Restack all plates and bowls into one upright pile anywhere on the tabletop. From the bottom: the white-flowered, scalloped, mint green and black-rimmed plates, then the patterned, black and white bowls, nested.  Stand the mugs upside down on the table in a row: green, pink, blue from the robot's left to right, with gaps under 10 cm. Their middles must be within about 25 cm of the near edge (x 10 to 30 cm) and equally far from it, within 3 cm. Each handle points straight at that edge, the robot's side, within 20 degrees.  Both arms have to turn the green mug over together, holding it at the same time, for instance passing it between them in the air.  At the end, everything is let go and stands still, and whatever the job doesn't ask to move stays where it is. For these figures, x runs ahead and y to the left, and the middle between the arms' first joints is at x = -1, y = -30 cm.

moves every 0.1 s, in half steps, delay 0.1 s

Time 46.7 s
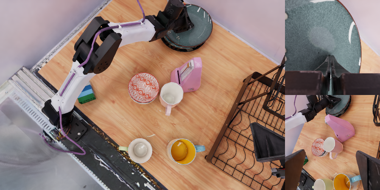C576 R566600258500529596581557482086 L557678376570547554566429477000

L442554483488500523500
L446552485490498522500
L450552487490498522500
L452552486491498523500
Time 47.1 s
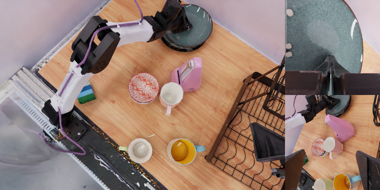C576 R566600258500529596581557482086 L556678375570547554566428477000

L453552487489498525500
L453552487489498525500
L456550487490498522500
L463548487490500522500
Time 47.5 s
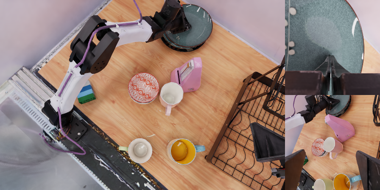C576 R566600258500529596581557482086 L554678375569548554567429476000

L470546489490500519500
L477546491490500516500
L478546490490498516500
L478546490490498516500
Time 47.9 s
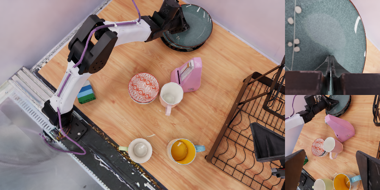C576 R566600258500529596581557482086 L553678375569549553568430476000

L475522489490498516500
L474500488490498516500
L471476487490498516500
L477452488492498512500
L469442484482494507540
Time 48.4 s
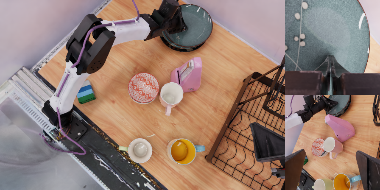C576 R566600258500529596581557482086 L550679373566555552572434479000

L463432481473488502540
L458432481465484498540
L451448479457478499520
L455448480456476495516
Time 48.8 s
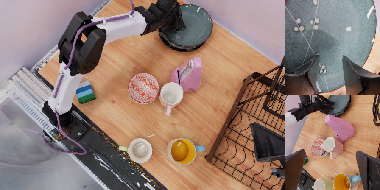C576 R566600258500529596581557482086 L541676370558568546578437494048

L457450473454476494509
L457454468451478494500
L455458465449478495500
L455466462448478500500
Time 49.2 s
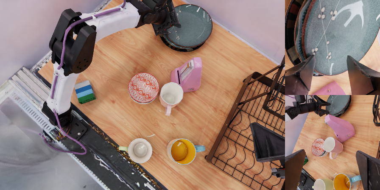C576 R566600258500529596581557482086 L533673368553576537577438515056

L455476462447478502500
L480488473458482506500
L508490494474486506500
L528488505486492502500
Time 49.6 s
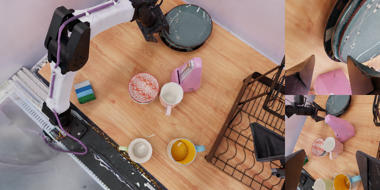C576 R566600258500529596581557482086 L522676361541589521581455536056

L531508506491494502500
L529514504494494502500
L533504509499496498500
L535498517505496493500
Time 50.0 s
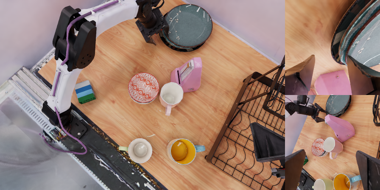C576 R566600258500529596581557482086 L522681360535593514584463540057

L534506516506496492500
L535512517506496492500
L535518517506496492500
L535522517506496492500
L535528517506496492500
L535530517506496492500
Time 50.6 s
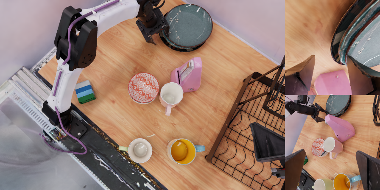C576 R566600258500529596581557482086 L522681360535593513584463540057

L533528517508494494500
L527524514506494495500
L523522509505494496500
L522522508504496499500
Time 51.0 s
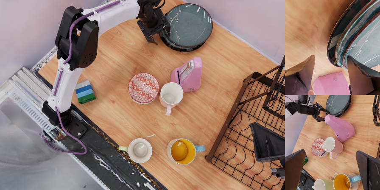C576 R566600258500529596581557482086 L524682362537592515582460540057

L522522508
L519520507
L518520506
L517518504
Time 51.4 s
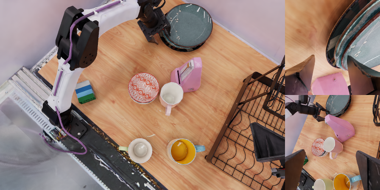C576 R566600258500529596581557482086 L524682362538591515582459540057

L517518504
L515516503
L511514501
L506510498
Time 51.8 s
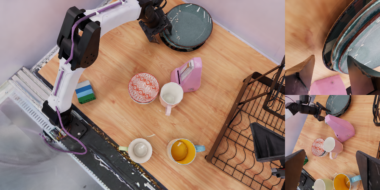C576 R566600258500529596581557482086 L526683363539591517581458541057

L505510496
L505510496
L502510496
L495508494
L487506490
L478504487
L470504483
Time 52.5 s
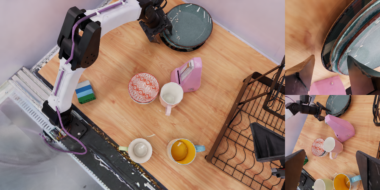C576 R566600258500529596581557482086 L526684364540590519580456540057

L462500480
L455496475495500507500
L457496473492502509500
L454494470491502511500
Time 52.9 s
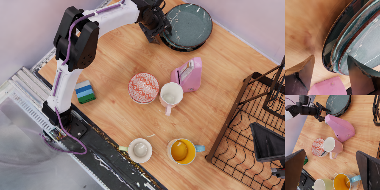C576 R566600258500529596581557482086 L526684363542588521579453539058

L453492472491502511500
L450492471491502511500
L446490470491502511500
L446488472491502511500
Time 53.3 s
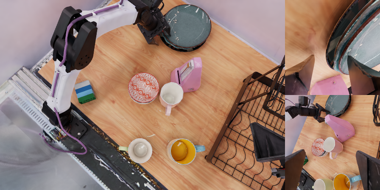C576 R566600258500529596581557482086 L524683362541589521579454540058

L445486475492502509500
L450486477492502509500
L452488477491502511500
L455488480491502511500
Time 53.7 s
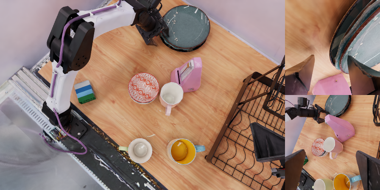C576 R566600258500529596581557482086 L523683361542588521579453539058

L458490481491502511500
L458490481491502511500
L458490481491502511500
L458490481491502511500
L465494483491502511500
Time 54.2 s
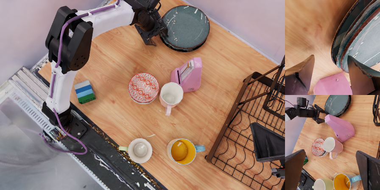C576 R566600258500529596581557482086 L520682360541589520580454539058

L476498484494502508500
L487504487494500505500
L494506490495500504500
L495506491
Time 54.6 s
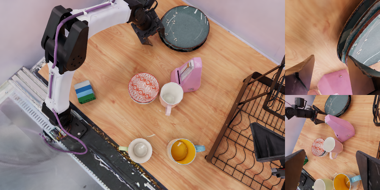C576 R566600258500529596581557482086 L517681359539591518581457540058

L506502498
L534484519508500488500
L543478527513500484500
L542478528513500484500
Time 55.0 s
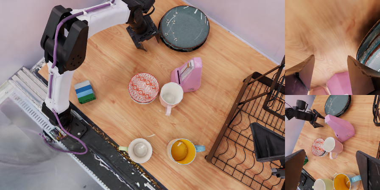C576 R566600258500529596581557482086 L511685355530595512585468543058

L540478529513500484500
L536480527511498485500
L529486520508498488500
L518496509504500492500
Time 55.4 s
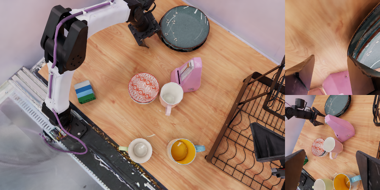C576 R566600258500529596581557482086 L515682359535592517582461541058

L510502499
L505502496
L501502494
L499502493
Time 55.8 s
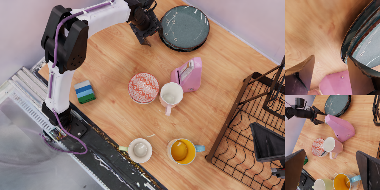C576 R566600258500529596581557482086 L516682360537591518581459541057

L499502493
L501486489500498497500
L504470486502496493500
L517462489502494493500
L529454494505494491500
L542454509506494492500
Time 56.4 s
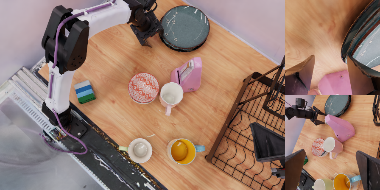C576 R566600258500529596581557482086 L517682358537591517581459543057

L550456523508496494500
L543464527508496494500
L517506514501496504500
L492540499493496514500
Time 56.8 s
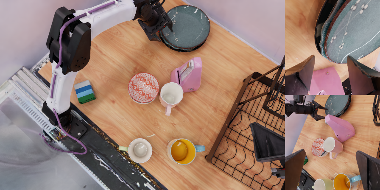C576 R566600258500529596581557482086 L526675361543587522577451541057

L487544500493496514500
L488534502496498511500
L488522502499498508500
L488516502501498507500
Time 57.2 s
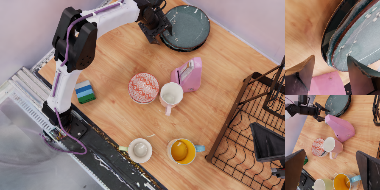C576 R566600258501529596581557482086 L526681361540590518579456543057

L488518502502498506500
L488522502502498506500
L488528502502498506500
L487530500501498507500
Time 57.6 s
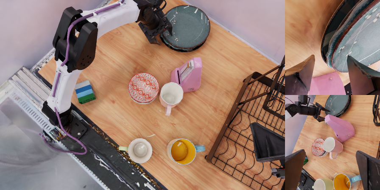C576 R566600258501529596581557482086 L526681361541590519579456543057

L486528499501498507500
L486524499501498507500
L486520499501498507500
L486518499501498507500
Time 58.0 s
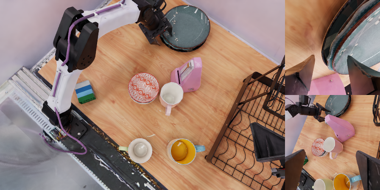C576 R566600258501529596581557482086 L526683361541589519579455543057

L486518499501498507500
L486516499501498507500
L489512499
L492506499
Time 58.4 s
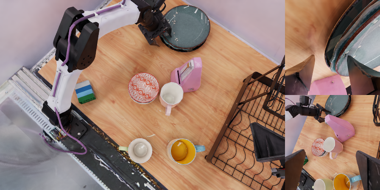C576 R566600258501529596581557482086 L526684361540590519579456543057

L493506498
L492506496
L492506496
L485508494
L478510490
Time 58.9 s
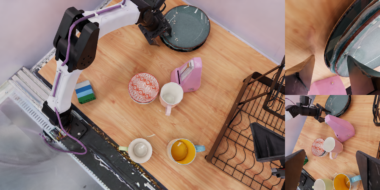C576 R566600258501529596581557482086 L526684361540590520579456543057

L473510486
L466510484
L461508481495500507500
L456508479492500509500
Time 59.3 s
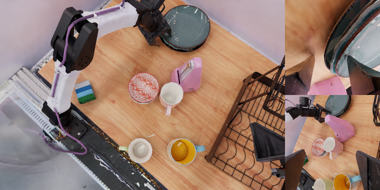C576 R566600258501529596581557482086 L526684361543587523577452542058

L455506475491500511500
L454508473489502512500
L450508471489502512500
L450508471489502512500
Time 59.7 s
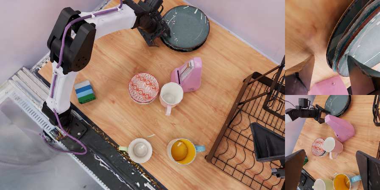C576 R566600258501529596581557482086 L525684360544587524576450541058

L453510474487502513500
L455510478487502513500
L458512478487502513500
L459512479487502513500
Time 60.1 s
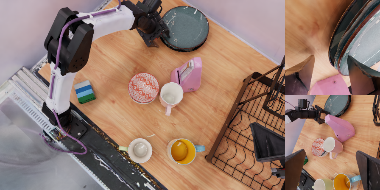C576 R566600258501529596581557482086 L524683360544587524576450541058

L459512479487502513500
L459512479487502513500
L462514480487502513500
L465514480487500513500
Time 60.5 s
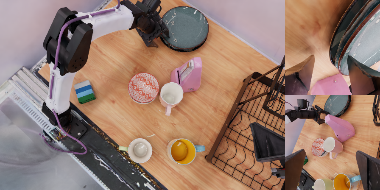C576 R566600258501529596581557482086 L523683360544587524577450540058

L468516480487500513500
L471516480489500512500
L472516482489500512500
L472516482489500512500
L472516482489500512500
L472516482489500512500
L476504484489500512500
L480492485489500512500
L476470484489500512500
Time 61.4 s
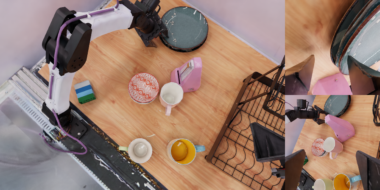C576 R566600258501529596581557482086 L522683359543587523577451541058

L473452483489500512500
L477440475498494501500
L486430470506486492500
L500434466516478479500
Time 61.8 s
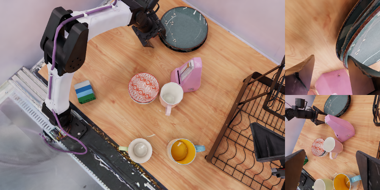C576 R566600258501529596581557482086 L516680355538591520579458543058

L524436472526472468500
L552432488538468455465
L577420498546466446465
L586410509551464439474
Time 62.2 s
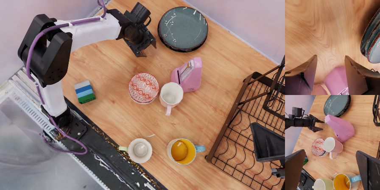C576 R566600258501529596581557482086 L510682344535590527574456550024

L587400516553462435500
L586398519551462434500
L585396518550462432500
L591402528549464433500
